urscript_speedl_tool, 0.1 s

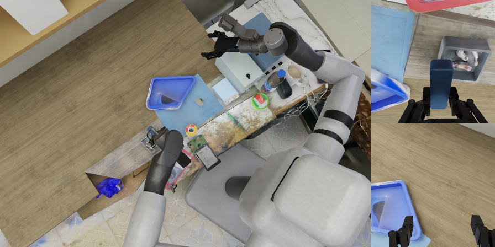R 90 948 474, -78 57 26, 32 0 95, 72. L -106 1104 161, -24 94 24, -70 0 -71, 23. Camera 1173, 1 98 19, 100 -1 0

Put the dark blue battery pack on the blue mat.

speedl(in_tool([0.000, 0.000, 0.000, 0.00, 0.00, 0.00]), a=5) # right
rq_move(0) # right
speedl(in_tool([0.015, -0.075, 0.018, 0.07, 0.00, 0.26]), a=5) # left
rq_move(255) # left
